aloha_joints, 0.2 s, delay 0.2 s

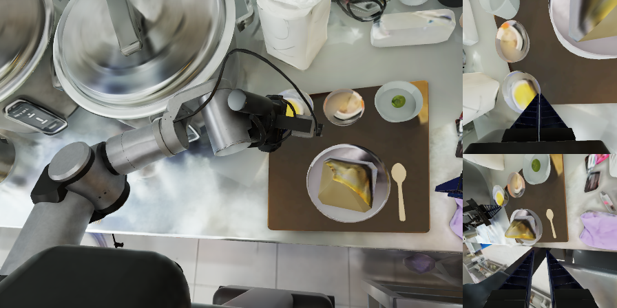R joints 36 -97 -36 -92 -131 79 -87, 278 -414 191, 18 47 -86, -21 -84 -50, 26. L joints -79 17 -60 -73 59 70 121, 445 -125 67, 24 -35 -91, -94 16 -31, 4. Camera 158 -197 851, 26 24 -93, 6 -97 -23
[-1.383, 0.294, -1.054, -1.269, 1.025, 1.214, 2.110, 0.04, 0.620, -1.692, -0.631, -1.612, -2.286, 1.372, -1.521, 0.25]

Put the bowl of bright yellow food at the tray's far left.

[-1.384, 0.294, -1.082, -1.259, 1.035, 1.186, 2.104, 0.21, 0.620, -1.692, -0.631, -1.612, -2.286, 1.372, -1.521, 0.25]
